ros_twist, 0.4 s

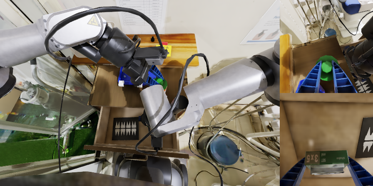R 245 -19 -139, 7 1 -100, -8 100 1, 83. L 350 -24 59, -16 -69 -71, -97 23 0, 24. Camera 135 -10 444, 39 13 -91, 10 -99 -9

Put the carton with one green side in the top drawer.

right_twist: {linear: {x: 0.000, y: 0.001, z: 0.001}, angular: {x: 0.00, y: 0.00, z: 0.02}}
right_gripper: {position: 0.094}
left_twist: {linear: {x: -0.003, y: -0.001, z: -0.001}, angular: {x: 0.00, y: 0.00, z: 0.02}}
left_gripper: {position: 0.064}
